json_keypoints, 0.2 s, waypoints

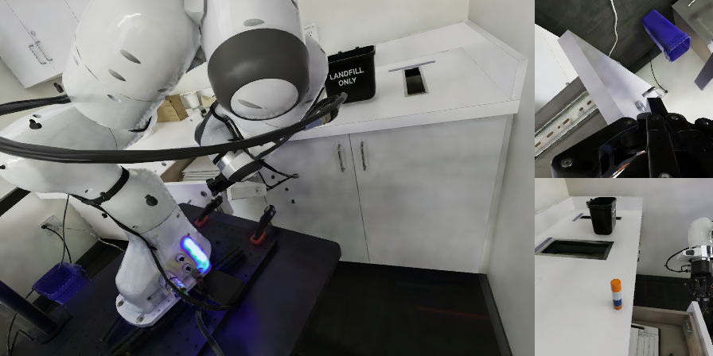R 272 178 -75, -17 81 -57, -82 21 53, 1. Camera -161 -500 374, 62 59 -51, 52 -80 -30
{"arm": {"points": [292.1, 81.6, -6.4, 280.6, 176.2, -80.0, 263.8, 180.4, -69.1]}}

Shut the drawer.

{"arm": {"points": [317.5, 91.3, -17.9, 310.0, 187.3, -90.2, 293.4, 191.8, -79.7]}}
